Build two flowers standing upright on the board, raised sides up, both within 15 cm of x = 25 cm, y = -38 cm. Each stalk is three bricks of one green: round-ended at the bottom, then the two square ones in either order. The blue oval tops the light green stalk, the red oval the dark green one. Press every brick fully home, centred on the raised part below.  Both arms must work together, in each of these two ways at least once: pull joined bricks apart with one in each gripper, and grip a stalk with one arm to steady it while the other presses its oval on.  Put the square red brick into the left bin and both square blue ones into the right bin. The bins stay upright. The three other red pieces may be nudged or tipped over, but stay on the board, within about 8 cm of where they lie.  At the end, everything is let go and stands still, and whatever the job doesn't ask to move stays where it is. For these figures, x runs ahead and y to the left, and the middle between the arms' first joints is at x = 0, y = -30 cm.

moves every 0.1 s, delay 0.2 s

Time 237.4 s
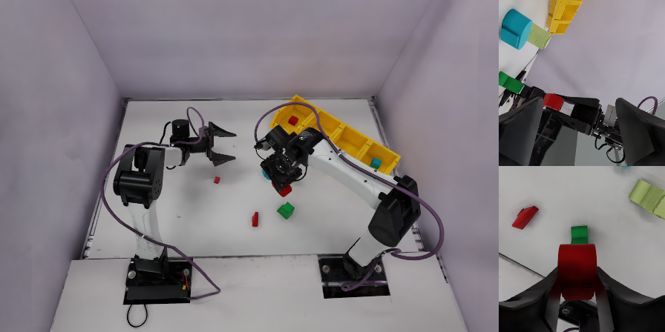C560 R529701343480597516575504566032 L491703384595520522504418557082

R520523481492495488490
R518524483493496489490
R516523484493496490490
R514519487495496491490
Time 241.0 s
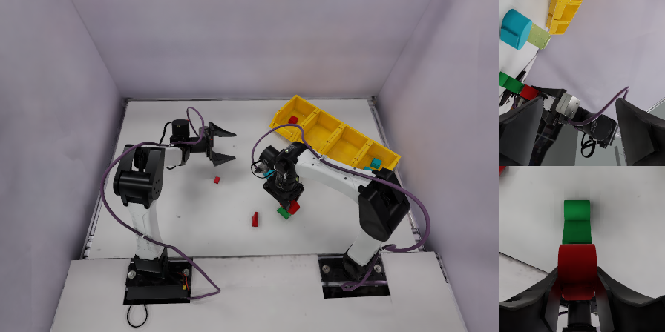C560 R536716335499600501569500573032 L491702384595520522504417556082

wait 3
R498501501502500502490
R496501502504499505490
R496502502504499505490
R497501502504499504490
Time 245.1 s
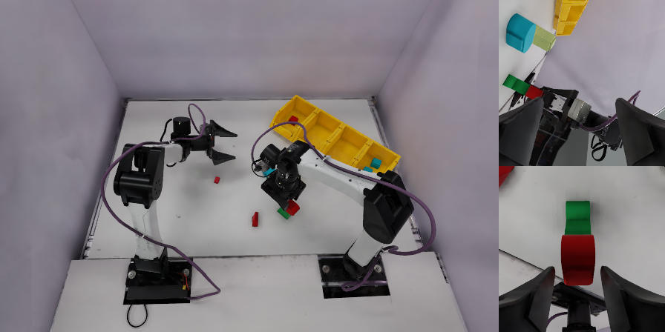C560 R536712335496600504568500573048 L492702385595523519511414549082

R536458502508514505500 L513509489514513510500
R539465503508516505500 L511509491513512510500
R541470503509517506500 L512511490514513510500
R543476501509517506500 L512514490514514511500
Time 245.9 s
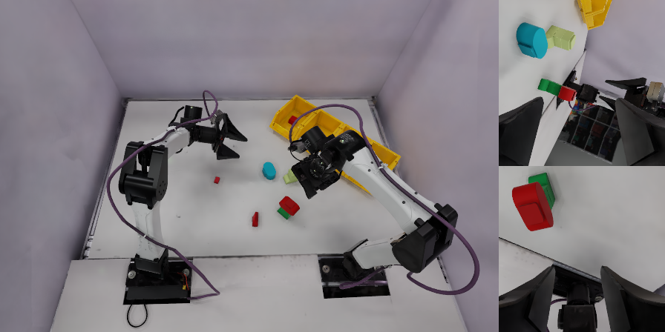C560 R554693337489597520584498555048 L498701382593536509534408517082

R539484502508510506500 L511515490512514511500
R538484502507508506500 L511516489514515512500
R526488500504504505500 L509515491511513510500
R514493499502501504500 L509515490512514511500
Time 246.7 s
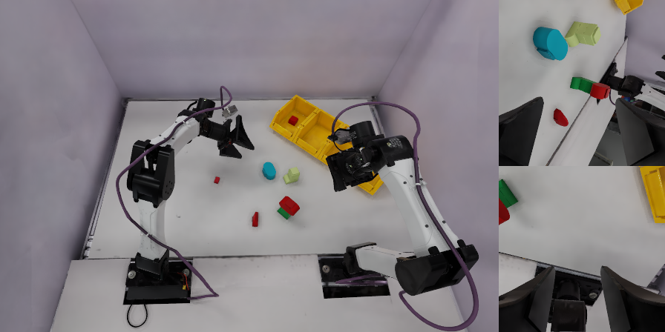C560 R573687339490594531593498536048 L502703380585552502552416485082

R497496500502499503500 L510516491518518515500
R498497500 L509518491517518516500
L509517492518518516500
L509517493518518516500
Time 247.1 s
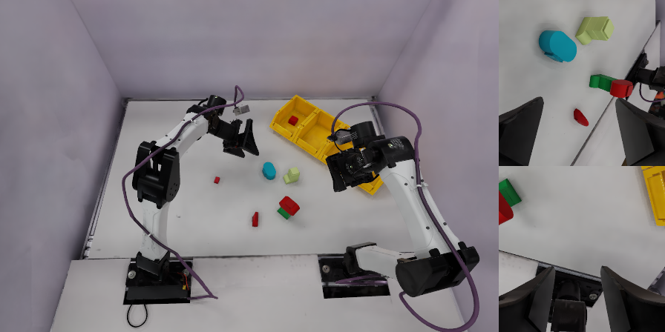C560 R572686339487594532592499538048 L506704378578563501558428462082

L508517493518518516500
L508516494518518516500
L508515496519518515500
L509516496519518515500
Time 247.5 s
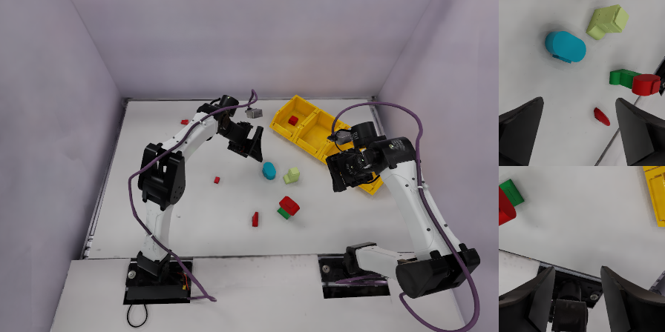C560 R572686339486594532592500539048 L509706376569573502560445441082

L509516496519518516500
L510515497520518516500
L510514498521518515500
L510514500521517515500
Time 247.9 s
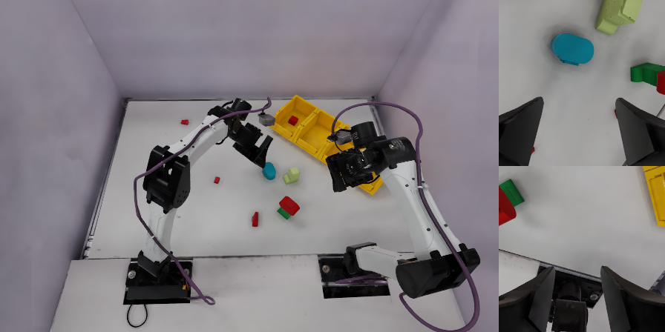C560 R572686339486594532592500539048 L512709375559581506555465424082

L510515502521517514500
L506513503516513511500
L505513503512510508500
L504512505508507506500
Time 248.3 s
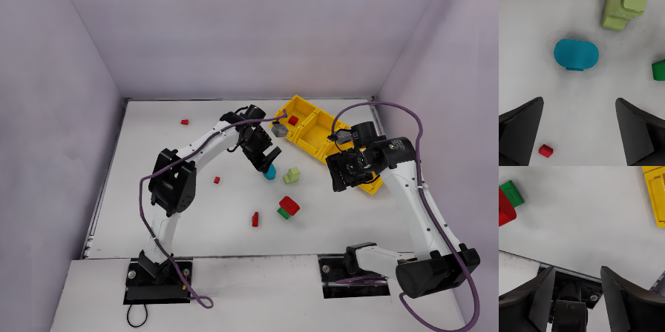C560 R572686339486593533592500539048 L515712374549586512546486412082

L505513504506505504500
L507514502505505504500
L509517500504506504500
L509519499503506504500
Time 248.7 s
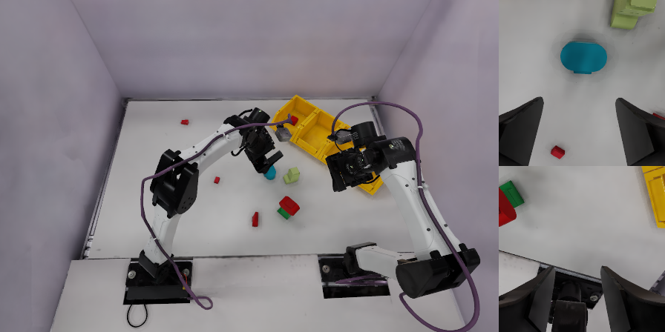C560 R572686339486593533592500539048 L516714376546587518543496410082

L508519499502505504500
L506519498501504504500
L504518498500504504500
L504516497499504503500
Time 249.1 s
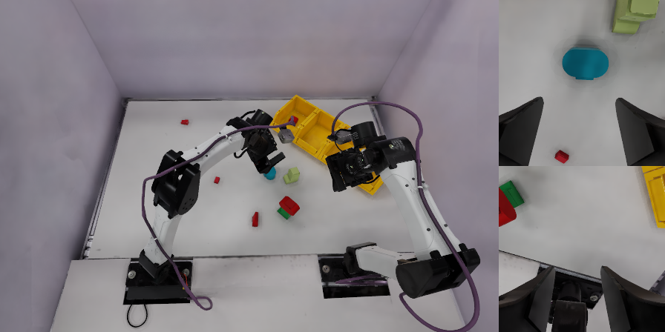C560 R572686339486593533592500539048 L517714376545587520541500409082

L504515497499504503500
L504515496499503503500
L503512497499503502500
L503506498
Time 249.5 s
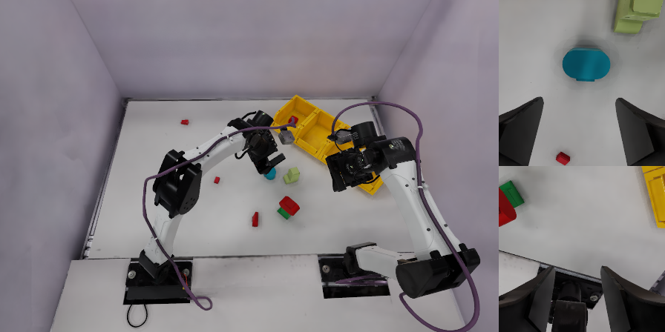C560 R572686339486593533592500539048 L517716376544588520539501408082

hold
hold
hold
L507509501500501500500
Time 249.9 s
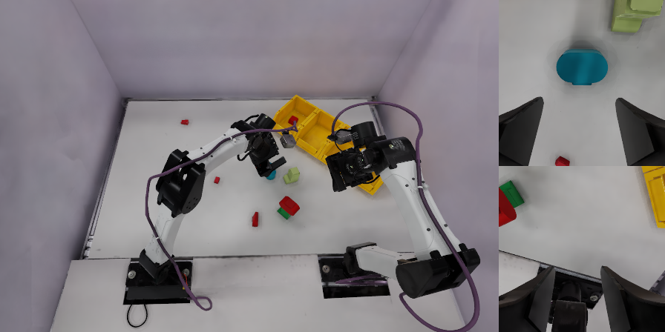C560 R572686339486593533592500539048 L518719376543588518537501407082

L512517502499501501500
L514519502
L514518503
L513510505
L512504508503499498500
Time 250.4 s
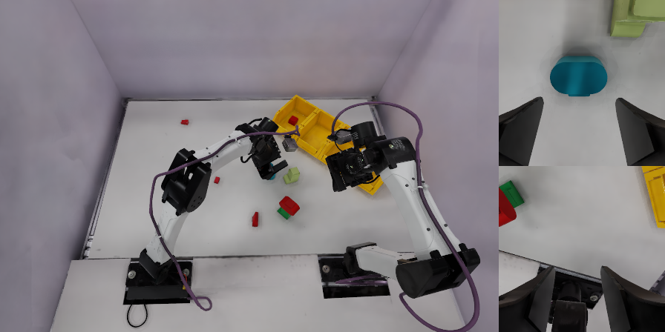C560 R572686339486593533592500539048 L520725375541590515536499407082

L512502509503499498500
L510502507502499498500
L509502506
L508502505
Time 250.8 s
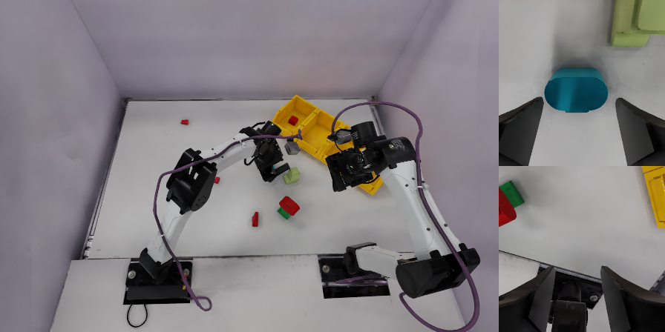C560 R572686339486593533592500539048 L523729376541590515535500406082

L508502505
L509502505
L508499505
L507496504
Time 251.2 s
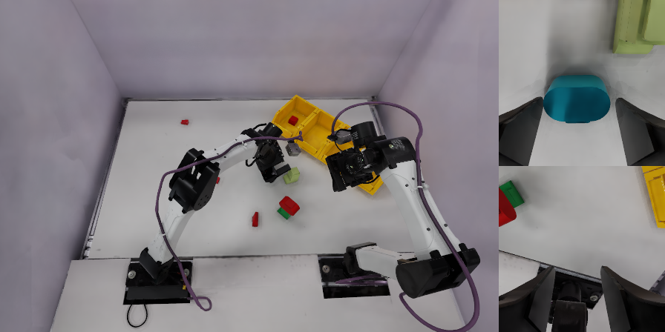C560 R572686339486593533592500539048 L524732377542590515534500406082

L505494504501498498500
L505493504501498498500
L504493504
L504493503
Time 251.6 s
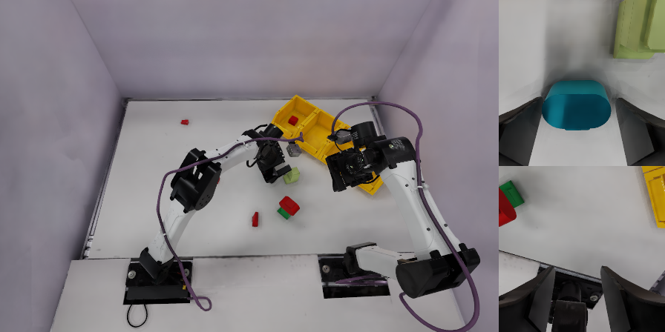C560 R572686339486593533592500539048 L525733377542590515534500406082

L503495503
L502497501
L501498500
hold
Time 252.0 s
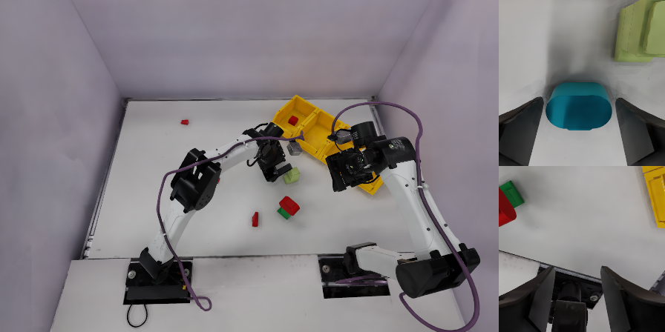C560 R572686339486593533592500539048 L525732378543589516535501406082

hold
L500499500501500500460
L500499500501500500460
L500499500501500500460
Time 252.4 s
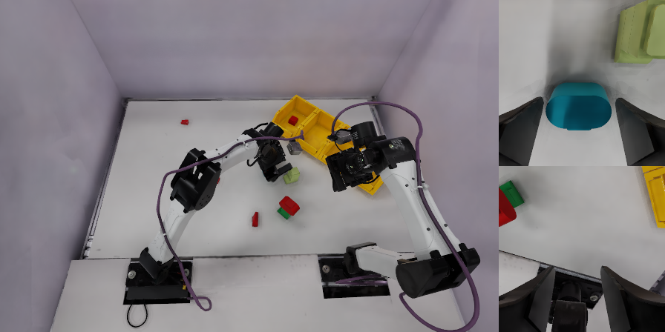C560 R572686339486593533592500539048 L526732378543589516536500407076

L500499500500500500460
L499500500500500500460
L499500499500500500460
R486503503502502502500 L499488499
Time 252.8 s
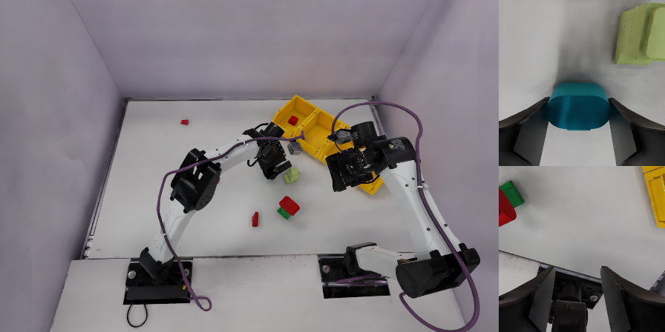C560 R572686339486593533592500539048 L526732378543589517536501407063

R471505506504505503500 L499477499
R465506508505507504500 L498471499
R459506511507511506500 L495463501498498499490
R460506515508515507500 L491460501496495498490
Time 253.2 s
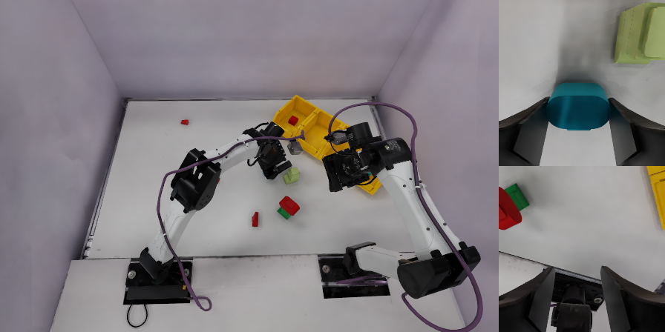C560 R568687339485593533592501539048 L526730378543589517536501407063

R456507516510517508500 L486457501493492498490
R467504515508515507500 L488465499494493498490
R466503516510517508500 L481470501491491496490
R465502518511519509500 L475476502489489495490
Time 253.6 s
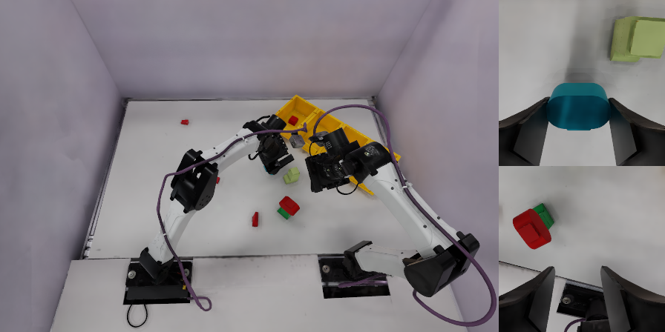C560 R555690340483591538594505532048 L526722379543589517539499408063

R460504516512518509500 L474475503488488494490
R456504517512519510506 L474472505488486492490
R456503520514521511506 L477469505488485491490
R461501520513520511505 L481471502489487491490
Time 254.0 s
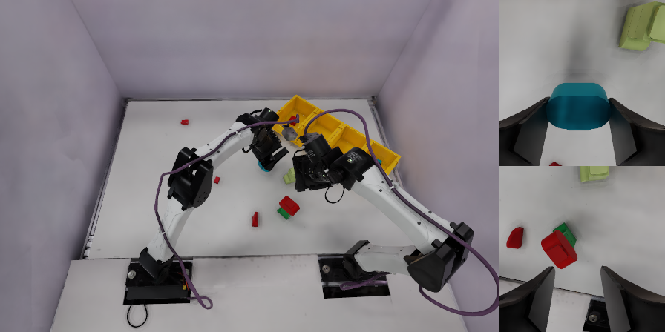C560 R544692342482587546597509521049 L520720381542590514548491413063

R461501520514521511500 L481471502489486491490
R460500521515523512500 L480472502488486490490
R464500519514520511500 L482473500489487491490
R462501519514521511500 L481472502489486490490
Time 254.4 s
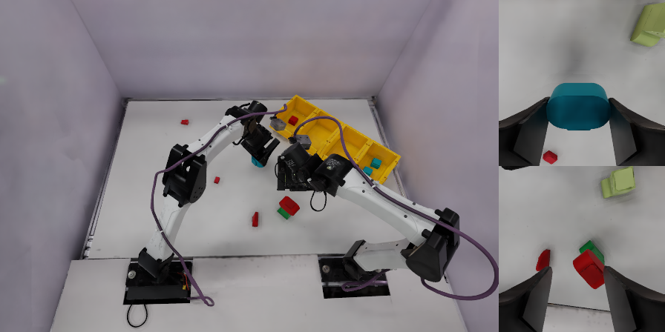C560 R532694345483581556598515508054 L514718383544589511560481422063

R462500520515522512500 L481472502489485490490
R466498518514520511500 L485472500490488490490
R463495519515520512500 L483473500490487490490
R460490521517521514500 L482474500489486490490
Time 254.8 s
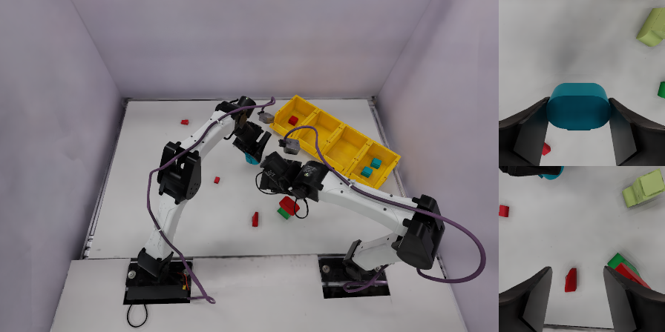C560 R520699348487575565597522495054 L508716385547588509569470434063

R463487521516519513500 L484475499490487491490
R459488520517519514500 L482476499489486491490
R460489521517520514500 L481478498488486491490
R462488520516519513500 L483480496488487491490
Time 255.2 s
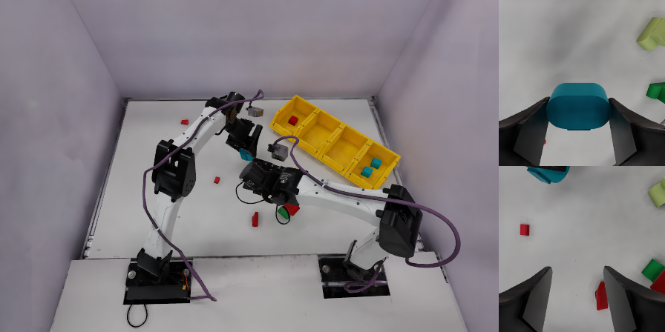C560 R509702351491568572594529483054 L503714387550586509576462447063

R459490520516519513500 L481481496488487491490
R460491520516519512500 L481482495488487491490
R460491520516519512500 L481482494488487491490
R461495521515518511500 L481483494488487491490
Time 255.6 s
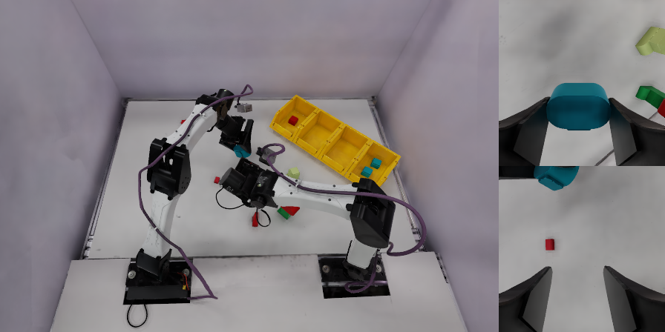C560 R497704355497561579588540473054 L498713389553584508580454462063

R465497522514517509500 L481483494488487490490
R466498524514516508500 L481483494488487490490
R478495517512513505500 L486483494491491491490
R488498521510511503500 L484484495490489491490
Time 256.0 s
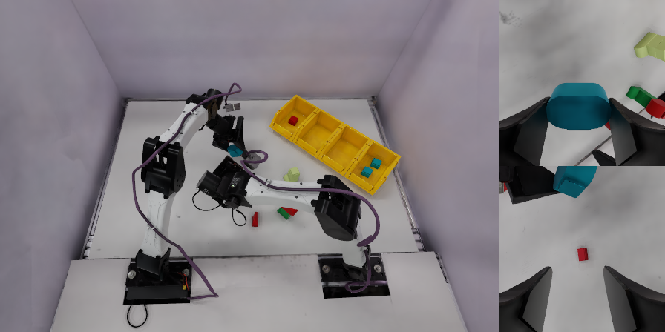C560 R483707361503553585578552465054 L492713389556583507582447478063

R496500526509509502500 L482485494489487490490
R497498527509508502500 L483486493490488491490
R499496521508506501500 L478489492490486490490
R503492515507505501500 L479489493491486490490
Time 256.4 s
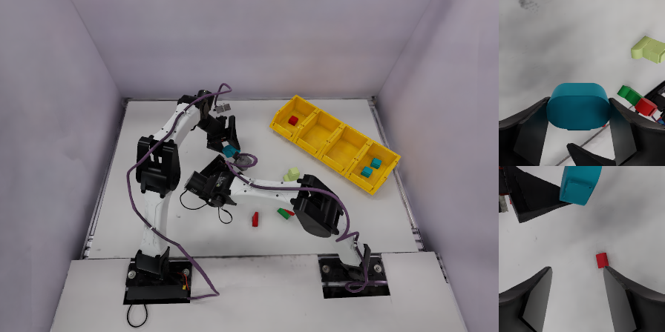C560 R476710366507549587573557462054 L487714389558581506581442493063

R502486510506504501500 L482490491491488490490
R502485507506503501500 L488490492493489491490
R502485506506503500500 L494491490495492491490
R503486506506503500500 L498492488496493492490
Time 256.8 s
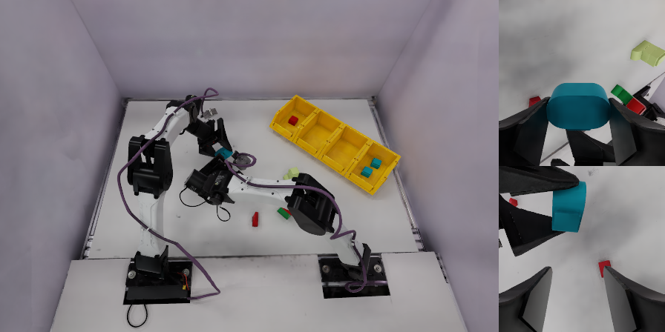C560 R476712369509548588572558461054 L480716387560579506579439510063

R502487506505503500500 L499489490498494492490
R502490504503502500500 L498488493499494492490
R501493502 L497489493499495493490
R502499500 L496490493498495493490
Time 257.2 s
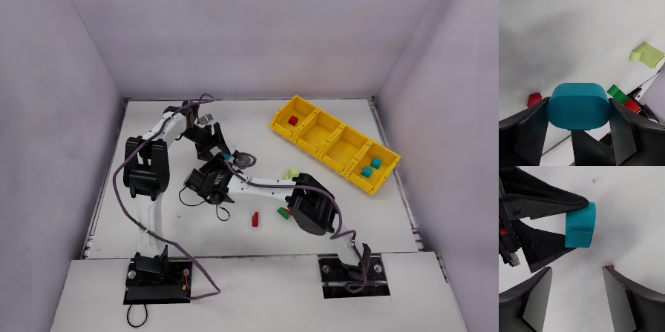C560 R476710371510544589571560462054 L479718384562578506576438519063

R503502499 L497490494498496493490
R502502499 L497488495499497494490
R501502499 L498486496500498494490
L499485497501499494490
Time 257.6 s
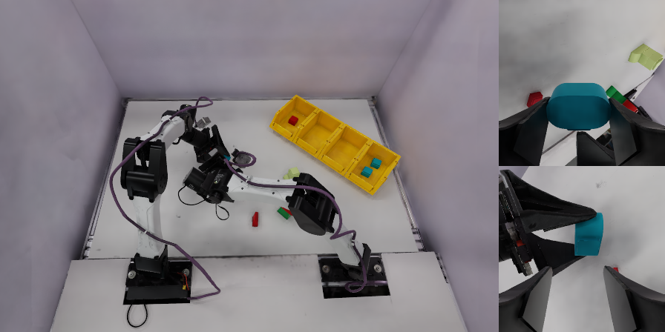C560 R476708371511543590571560463054 L478720382563577507574437523063

L499485496501499494490
L499485496500499495490
L498487496500499496490
L499491498
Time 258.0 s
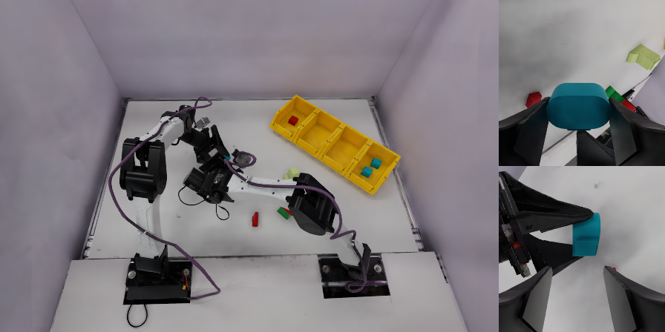C560 R477709371512543590571559462054 L478719382564576508573436524063

L500497497
L501502497
L500504497
L500503498
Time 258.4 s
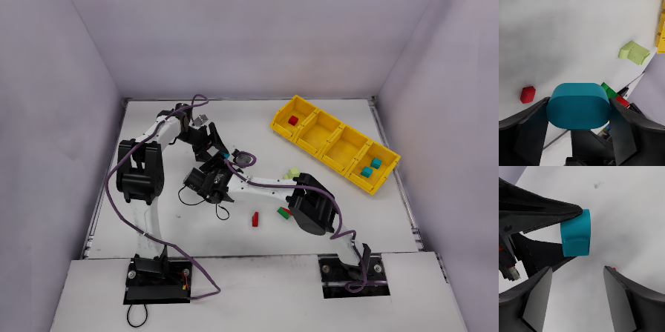C560 R477709371512543590571559462054 L478715382567574510570433523063

L500503498
L500503499
L500503499
L500503500
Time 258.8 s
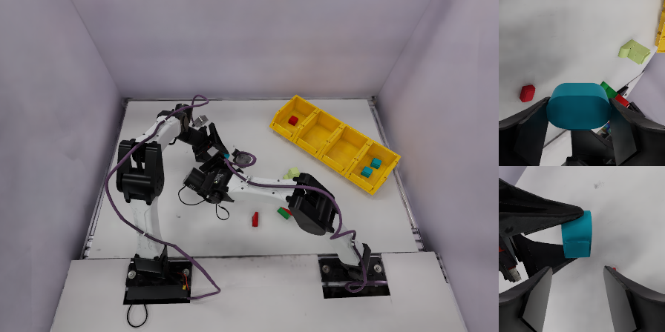C560 R477709371512543590571560462054 L478715382567574509570433524063

L500503500
L500503500
L500503500
L500503500
L500502500
L500502500
L500502500
L500502500
R502503509502498501500 L500502500
R504505517503497502500 L499502500
R505507518503497502500 L499502500
R504502518502497502500 L499502500
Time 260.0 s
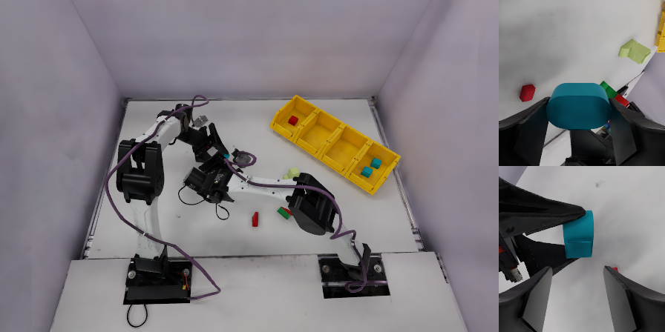C560 R477709372511543590570560463054 L478715382567574509570433524063

R498494515503497503500 L500502500
R497493512503497502500 L500502499
R500497511
R501500507
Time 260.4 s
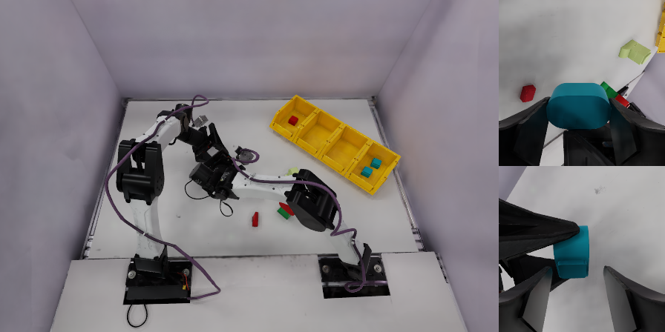C560 R478713378509542590570562464054 L478716382567574509570433524063

R501502506
R502505505
R502507506
R502508505
